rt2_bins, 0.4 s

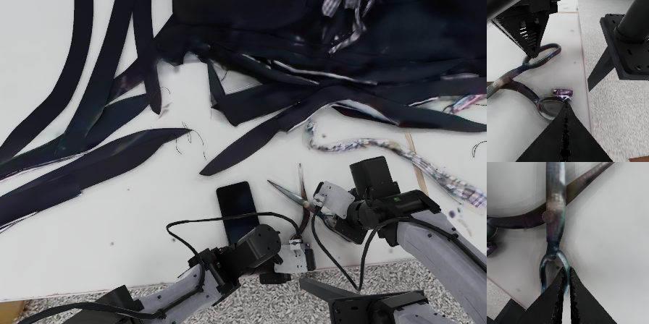R 213 -226 19, 9 12 -99, 81 -59 0, 9. L 139 -112 24, 0 -78 -63, -100 0 0, 0. Camera 146 9 750, 29 -3 -96, -9 -100 1

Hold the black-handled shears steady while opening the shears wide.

0 129 129 137 128 128 128 196 128 128 142 125 127 127 201
